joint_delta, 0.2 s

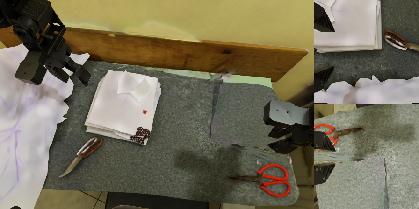R joints -1 -136 1 -140 -69 38 42, 314 -318 195, 1 0 -100, 99 -15 1, 25. L joints 65 132 63 -66 -2 -82 -68, 444 315 191, -1 -8 -100, 13 99 -8, 69. Camera 157 12 758, 38 4 -92, 11 -99 0

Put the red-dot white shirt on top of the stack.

R500500500500500500500502 L483492489498509491496518
